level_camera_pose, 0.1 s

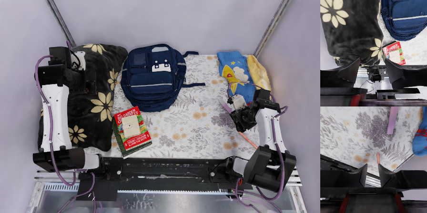R 372 847 383, -12 95 29, 85 -6 53, 38. L -321 649 464, 1 83 56, 100 1 -2, 83. Camera 946, -1 86 51, 100 2 0
R593712346488595529585494553038 L420662366501583556600501498083

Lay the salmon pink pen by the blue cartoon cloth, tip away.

R599716342480594526580500559037
